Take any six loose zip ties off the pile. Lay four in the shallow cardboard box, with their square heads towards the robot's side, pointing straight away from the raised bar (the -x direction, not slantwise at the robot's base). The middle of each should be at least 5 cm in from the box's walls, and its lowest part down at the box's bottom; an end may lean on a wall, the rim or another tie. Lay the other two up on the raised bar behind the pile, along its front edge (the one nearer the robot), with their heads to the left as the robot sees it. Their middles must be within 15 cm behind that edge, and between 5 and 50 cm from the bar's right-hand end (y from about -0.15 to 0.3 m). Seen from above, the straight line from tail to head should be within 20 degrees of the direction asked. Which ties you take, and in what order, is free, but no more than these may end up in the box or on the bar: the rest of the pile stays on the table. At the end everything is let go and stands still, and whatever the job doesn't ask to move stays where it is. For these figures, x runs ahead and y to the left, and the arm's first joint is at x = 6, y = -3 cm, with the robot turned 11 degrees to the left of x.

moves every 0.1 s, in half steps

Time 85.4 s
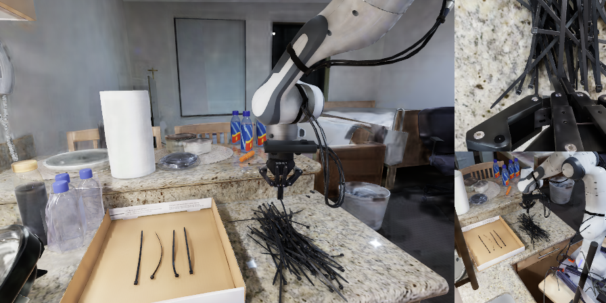C513 R538578426499600493400499502004e578452336

R505480496
R505490496
R505492496
R506492498
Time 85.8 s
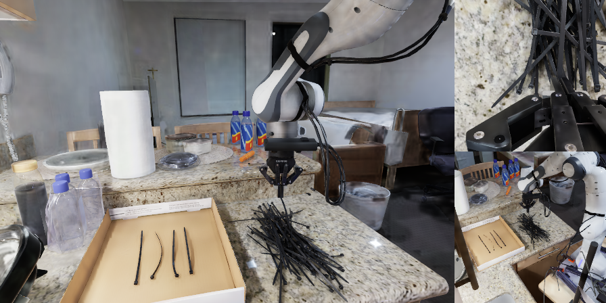C513 R539577425499600492400499502004e579452335

R504492501
R503492503
R503494503
R503496503
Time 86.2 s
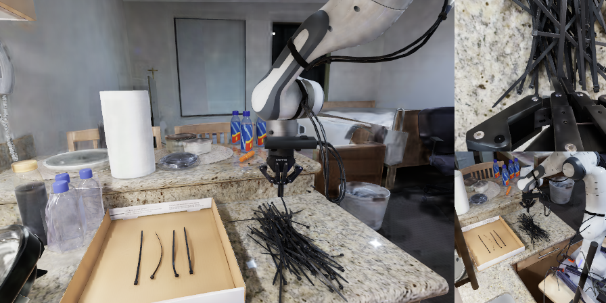C513 R538576425499600491400499502004e579452335

R503498501
R504500501
hold
hold
